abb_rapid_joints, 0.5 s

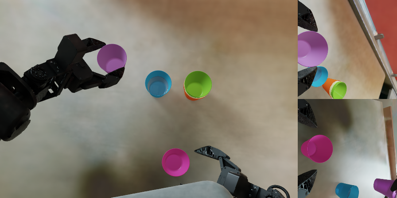R joints 43 -52 11 -134 -5 14 29, 189 -86 113, 26 75 -61, 94 -33 0, 92. L joints -6 48 -15 -127 40 53 -13, 457 133 201, 54 -57 -62, -73 -68 0, 78. Camera 186 16 1046, 19 2 -98, 9 -100 0
T_ROB_R: MoveAbsJ [43.3,-52.0,11.1,-134.0,-5.2,14.0,29.3], vmax, fine, tool0;
T_ROB_R: g_MoveTo 91.6;
T_ROB_L: MoveAbsJ [-5.6,47.8,-15.3,-126.6,39.9,53.2,-13.2], vmax, fine, tool0;
T_ROB_L: g_MoveTo 77.7;

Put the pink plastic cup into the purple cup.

T_ROB_R: MoveAbsJ [35.8,-47.6,18.9,-130.0,-1.6,15.9,29.8], vmax, fine, tool0;
T_ROB_R: g_MoveTo 91.9;
T_ROB_L: MoveAbsJ [-9.8,43.5,-19.8,-128.3,39.5,58.2,-9.8], vmax, fine, tool0;
T_ROB_L: g_MoveTo 65.2;
